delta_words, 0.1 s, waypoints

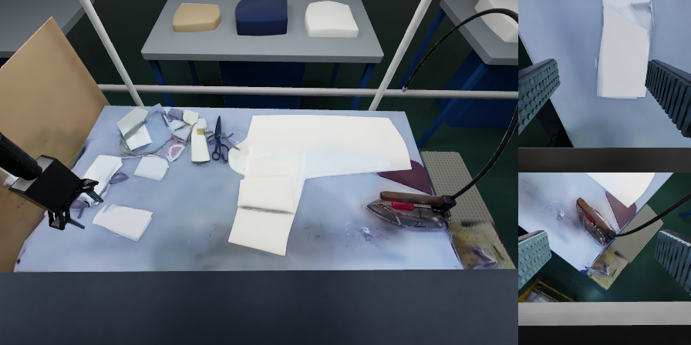R 487 248 244, -1 95 32, 76 -20 62, 84. L -479 638 283, 0 100 0, 28 0 96, 73. Base. Head 0 57. Camera 771, -1 84 55, 100 1 0

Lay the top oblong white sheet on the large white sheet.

R right 0 L down 49 cw 1 close 10 B499500500 E500499
